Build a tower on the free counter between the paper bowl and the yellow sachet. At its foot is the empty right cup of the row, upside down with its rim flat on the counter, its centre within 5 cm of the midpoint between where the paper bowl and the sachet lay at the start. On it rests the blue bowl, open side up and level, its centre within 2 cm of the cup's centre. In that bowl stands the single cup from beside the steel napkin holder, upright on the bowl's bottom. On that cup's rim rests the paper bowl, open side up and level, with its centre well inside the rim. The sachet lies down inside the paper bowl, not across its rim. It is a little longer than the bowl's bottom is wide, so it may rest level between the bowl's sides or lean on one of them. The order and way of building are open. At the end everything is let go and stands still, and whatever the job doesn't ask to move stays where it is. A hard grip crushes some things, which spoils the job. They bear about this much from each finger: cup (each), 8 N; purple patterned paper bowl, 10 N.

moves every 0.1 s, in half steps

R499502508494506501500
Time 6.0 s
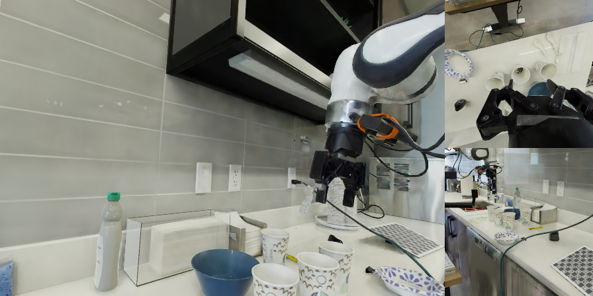C495 R561518369488599499413489453088e647433281

R498506516490512503500
R496510532479524505500
R492512543471532506500
R489512555465538507500
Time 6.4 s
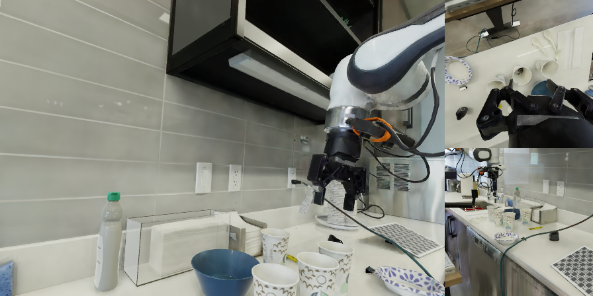C495 R561521373485599493408483464088e645433285

R488514563460542509500
R485514567458542509500
R485516571458542509500
R482516572459542507500
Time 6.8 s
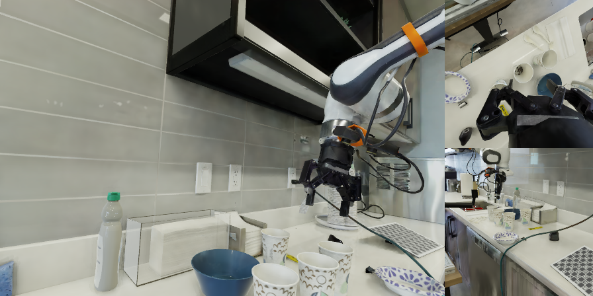C495 R561524381477595479404474487088e638433295

R482516574459542507500
R481518578459542507500
R483520580458542509500
R485520585458544509500
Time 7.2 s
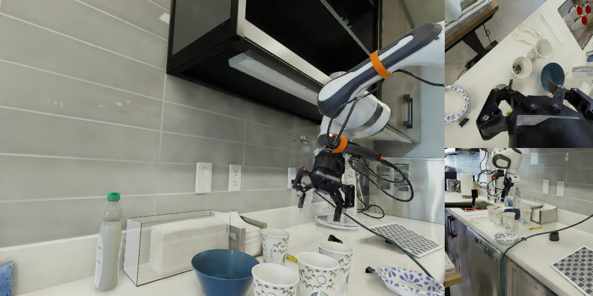C495 R561528391468589468405470513088e631435308

R486522589460544509500
R488524591460542509500
R488524593460542509500
R488526593458542509500
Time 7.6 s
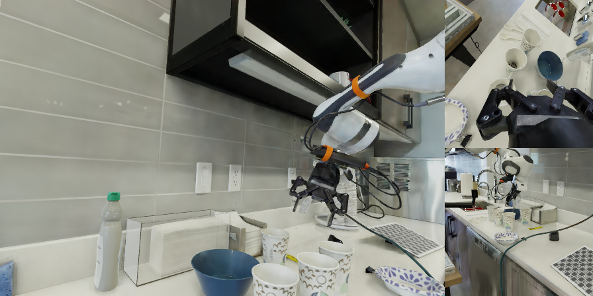C495 R561533403456580461413471539088e625440321

R488528593458542509500
R490530593458540509500
R492532592458540509500
R492532590460540509500
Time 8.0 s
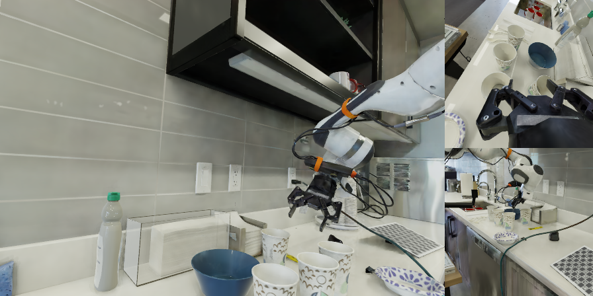C495 R561539415443570457425477562088e622448334

R494534588460540509500
R495534584460540509500
R496532574462536509500
R496524560471528508500
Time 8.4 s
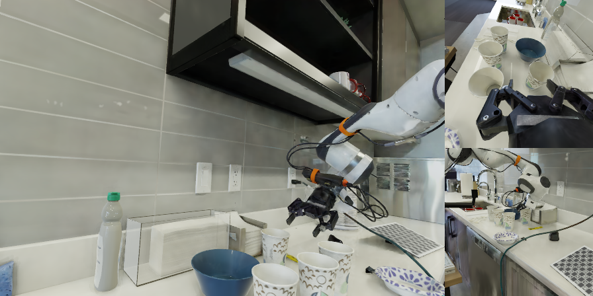C495 R561546425432561458440487579088e621456345

R495518550475524507500
R494512544479520505500
R493506537481518506500
R494502531483516506500
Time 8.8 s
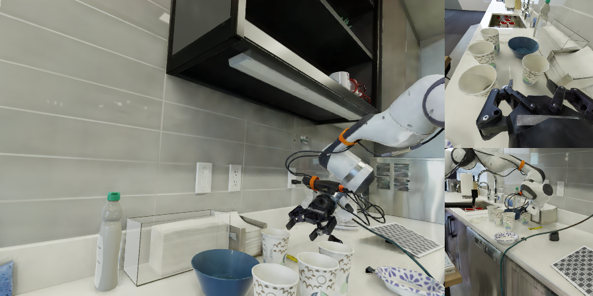C495 R562550431427556461449493585088e622461350

R494500527485512506500
R495500524485512506500
R495500524485510506500
R495500524487512506500
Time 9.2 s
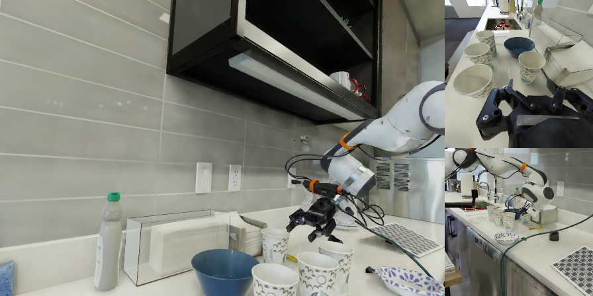C495 R562552433424553462454497589088e622463352

R493498521487510504500
R494496517491506505500
R492492513493504505500
R492488511493502505500
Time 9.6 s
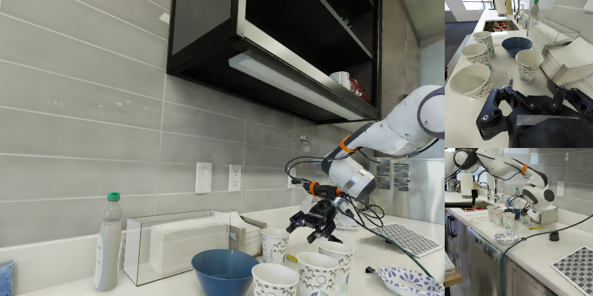C495 R562553435423552463456499590088e622465353

R493486509496502503500
R493486509496502503500
R493486507496502503500
R495490505
